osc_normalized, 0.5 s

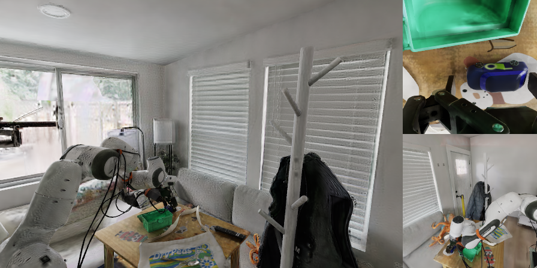R 676 246 10, 32 -1 -95, 0 100 0, 88. Camera -49 -738 623, 70 71 -13, 71 -70 2

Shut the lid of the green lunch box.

[-0.039, 0.005, 0.550, -0.101, -0.095, -0.275, -1.00]
